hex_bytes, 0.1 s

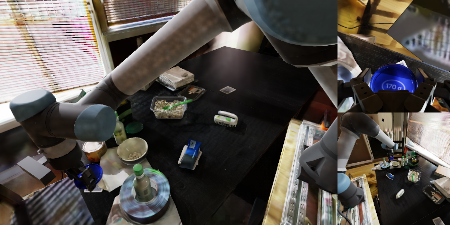R -283 463 280, 0 100 -1, -89 0 46, 77. Camera 542, -2 60 80, 100 4 0

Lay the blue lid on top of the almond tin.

7058807CE80080071E512
